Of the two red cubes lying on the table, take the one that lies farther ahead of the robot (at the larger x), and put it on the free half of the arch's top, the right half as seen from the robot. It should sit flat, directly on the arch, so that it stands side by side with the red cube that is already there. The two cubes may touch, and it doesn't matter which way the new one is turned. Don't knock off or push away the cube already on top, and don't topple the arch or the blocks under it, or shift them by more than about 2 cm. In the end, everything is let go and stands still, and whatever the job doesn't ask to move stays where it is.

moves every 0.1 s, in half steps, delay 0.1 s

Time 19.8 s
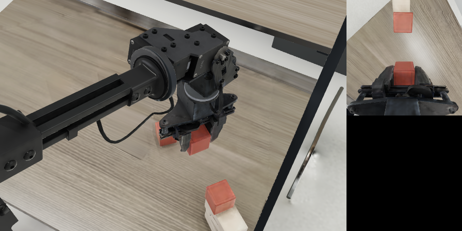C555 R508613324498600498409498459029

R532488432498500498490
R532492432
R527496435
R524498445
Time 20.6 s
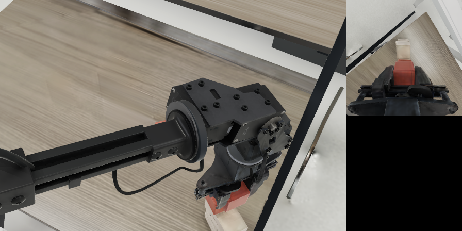C555 R518612305498600498409497459029

R509504479
R509504481
R504504486
R503508492
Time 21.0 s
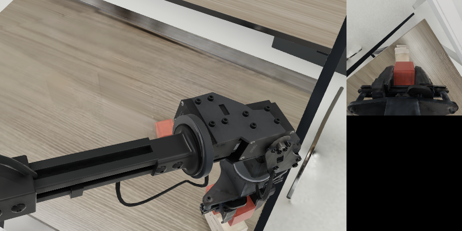C555 R519613301497600498409497459029

R503512496
R501514496
R501510494
R501506494
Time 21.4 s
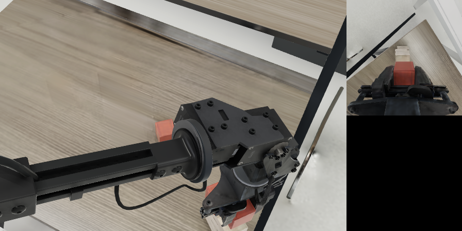C555 R519614301498600499409498459029

R501502496
hold
R501502496
R501502496
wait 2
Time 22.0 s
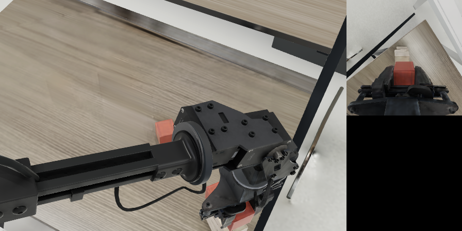C555 R519615301498600499409498459029

hold
R500510502500498500490
R501520504
R499524506
R497522506
R495518505
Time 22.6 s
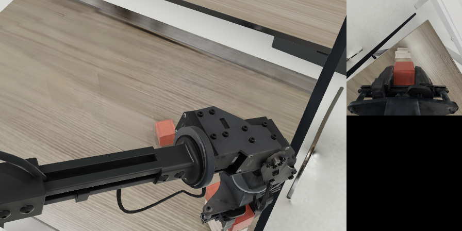C555 R519618301499600499409498458029

R497510506
R497510506
R499514504
R497516504
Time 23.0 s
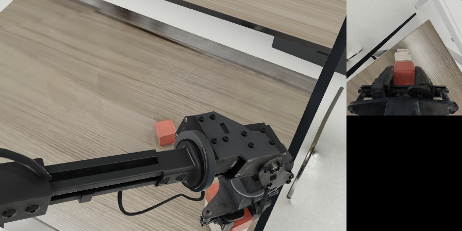C555 R519621301499600499409498458029

R497512504
R497510506
R497506506
R497504504
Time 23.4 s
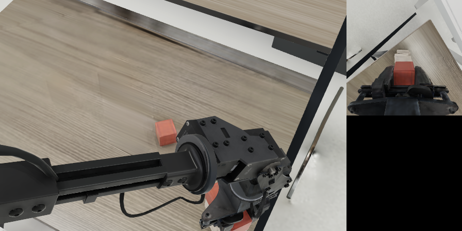C555 R519623301498600499409498458029

R497502504
R497502506
R497500504
R497500504
R497502504
R497500504
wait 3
R500500500500498500516
R500500500500498500516
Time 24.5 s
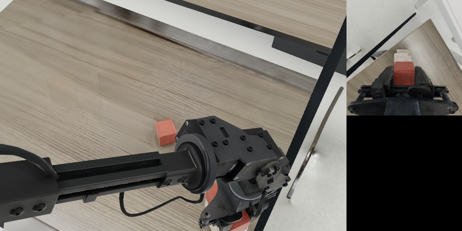C555 R519623301498600499409498458031

R500500500500500500511
hold
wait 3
R500484500
R502466498
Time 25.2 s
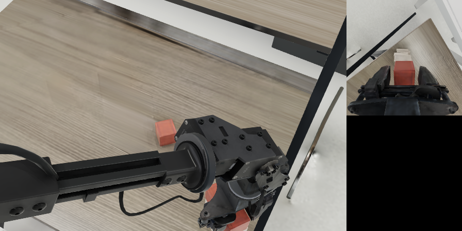C555 R519623301498600499409498458043

R502442498
R504424501
R504424501
R506432501
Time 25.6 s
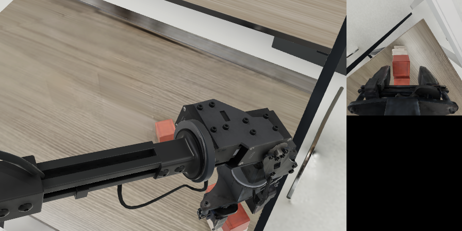C555 R518614301495600497409495458043

R504460501
R504482501
R502492500
R502492500
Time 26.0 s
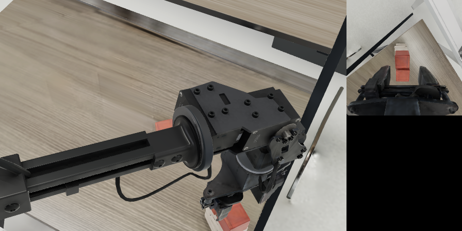C555 R519608301496600498409496458043

R502492500
R502492500
R502494500
R500496500
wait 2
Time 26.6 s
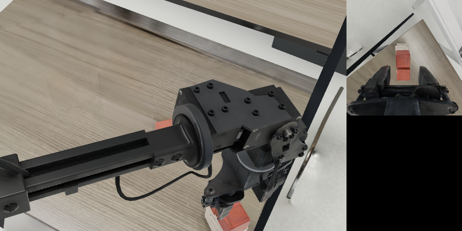C555 R519607301497600498409497458043

hold
hold
hold
hold
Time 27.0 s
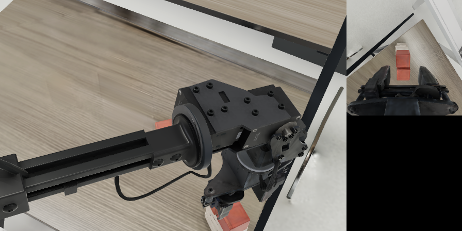C555 R519607301497600498409497458043

hold
hold
hold
hold
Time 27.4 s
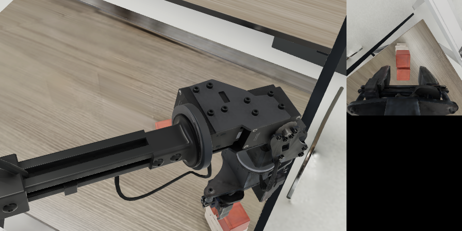C555 R519607301497600498409497458043

hold
hold
hold
hold
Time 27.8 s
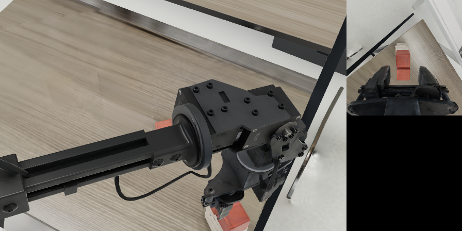C555 R519607301497600498409497458043

done
